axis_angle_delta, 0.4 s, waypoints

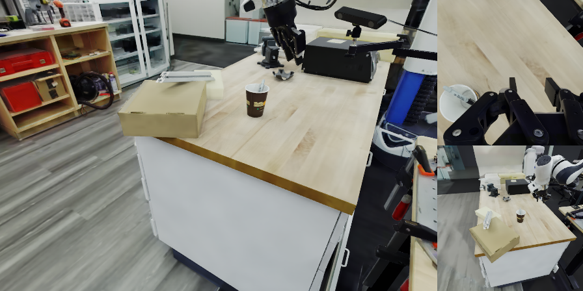R 520 -100 245, -29 -37 -88, -79 61 1, 44. Camera 280 632 437, 47 -68 -56, -82 -57 0

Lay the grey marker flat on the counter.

position: 9.1 -3.1 -3.3; rotation: -0.31 0.12 0.94 28.5; gripper: 4.4
